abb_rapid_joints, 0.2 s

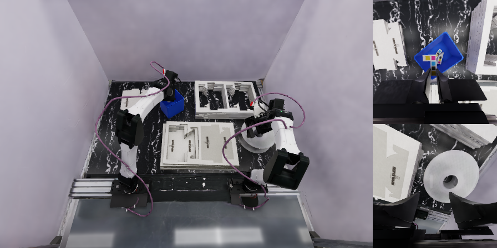R joints -16 75 61 -57 -16 -36, 261 -353 139, 39 17 -91, 39 -92 0, 88. L joints -26 119 108 -44 -17 -18, 476 125 155, 63 3 -78, 0 -100 -3, 15. Camera -191 35 956, 52 -2 -85, 0 -100 2
T_ROB_R: MoveAbsJ [-16.4,75.4,60.6,-56.5,-16.4,-36.1], vmax, fine, tool0;
T_ROB_R: g_MoveTo 87.6;
T_ROB_L: MoveAbsJ [-25.8,118.5,108.1,-43.7,-17.5,-18.1], vmax, fine, tool0;
T_ROB_L: g_MoveTo 14.7;

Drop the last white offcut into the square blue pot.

T_ROB_R: g_MoveTo 87.8;
T_ROB_L: MoveAbsJ [-26.2,118.2,105.0,-36.6,-15.2,-15.4], vmax, fine, tool0;
T_ROB_L: g_MoveTo 0.0;
